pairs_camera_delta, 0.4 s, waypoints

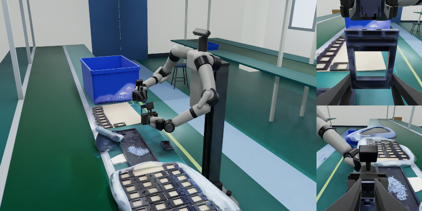R -91 -37 1838, 37 34 -86, -93 13 -35, 17. L -81 57 1854, -36 -30 88, 93 -13 33, 51. Camera 842, 0 -94 -34

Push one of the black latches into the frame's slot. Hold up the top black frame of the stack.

R: position x=-1 y=-2 z=-5 rotation rx=-1.0 ry=+0.3 rz=-0.6 grip=-17 | L: position x=-4 y=-3 z=-3 rotation rx=+1.4 ry=-0.8 rz=+0.4 grip=-41
